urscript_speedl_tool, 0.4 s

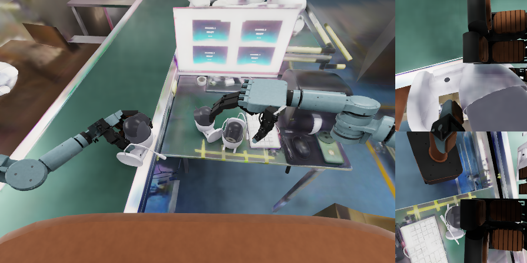R 127 431 354, -1 99 -16, 73 -11 -68, 121, tips -78 -50 122, -114 -186 107, -89 -199 103, -14 -81 60, 5 -91 52. L -203 500 362, 63 65 -41, 25 34 91, 82, tips -69 65 112, -94 165 114, -68 172 112, -12 82 61, 8 91 52. Base. Camera 692, -1 79 62, 100 1 0

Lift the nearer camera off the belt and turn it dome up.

speedl(in_tool([0.000, 0.000, 0.000, 0.00, 0.00, 0.00]), a=5) # right
rq_move(39) # right
set_thumb([0.000, 0.000, 0.000]) # right
set_index([0.000, 0.000, 0.000]) # right
set_middle([0.000, 0.000, 0.000]) # right
set_ring([0.000, 0.000, 0.000]) # right
set_little([0.000, 0.000, 0.000]) # right
speedl(in_tool([-0.001, 0.000, -0.001, 0.00, 0.01, 0.00]), a=5) # left
rq_move(192) # left
set_thumb([0.000, 0.000, 0.000]) # left
set_index([0.000, 0.000, 0.000]) # left
set_middle([0.000, 0.000, 0.000]) # left
set_ring([0.000, 0.000, 0.000]) # left
set_little([0.000, 0.000, 0.000]) # left
set_base([0.013, 0.002, -0.009])
